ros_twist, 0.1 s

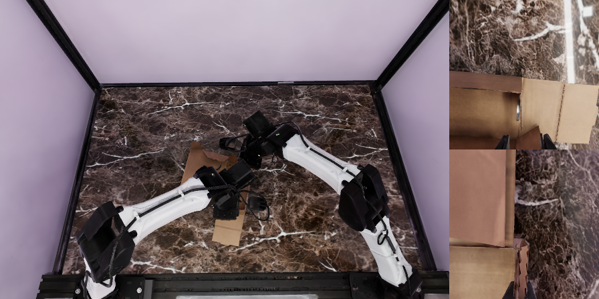R 405 6 41, 10 46 -88, 97 -23 -1, 8. L 224 38 75, -4 -23 -97, -100 10 2, 23. Camera 40 58 908, 42 0 -91, -1 -100 -1

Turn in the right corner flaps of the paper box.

right_twist: {linear: {x: 0.000, y: 0.002, z: 0.004}, angular: {x: 0.00, y: 0.00, z: 0.00}}
right_gripper: {position: 0.005}
left_twist: {linear: {x: -0.001, y: 0.007, z: -0.002}, angular: {x: 0.00, y: 0.00, z: 0.00}}
left_gripper: {position: 0.024}
